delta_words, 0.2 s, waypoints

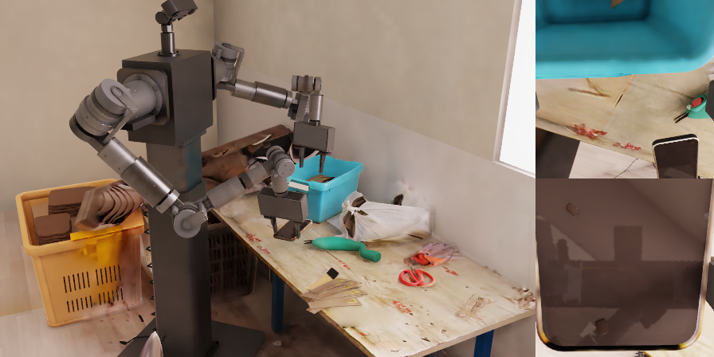R 63 830 1758, 13 96 23, 90 -1 -44, 73. L 159 701 2048, -6 100 -6, 77 1 -63, 80. Camera 927, 0 34 94, 100 0 0

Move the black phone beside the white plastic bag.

R left 4 down 12 away 17 ccw 1 close 18 L right 0 close 1
